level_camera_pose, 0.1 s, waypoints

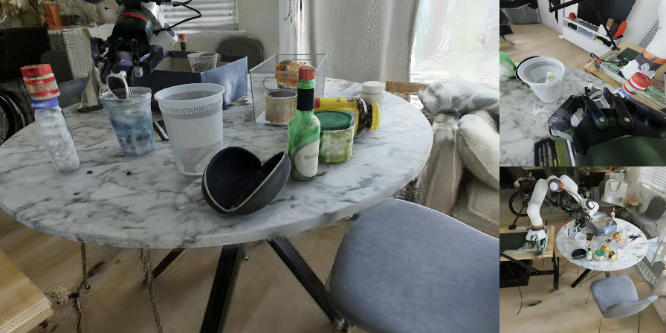R -249 107 585, -4 49 -87, -98 -18 -5, 38. Camera 262, -3 46 89, 100 6 0
R438527396496549413402482495038

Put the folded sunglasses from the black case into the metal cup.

R438533396494549413402482497000
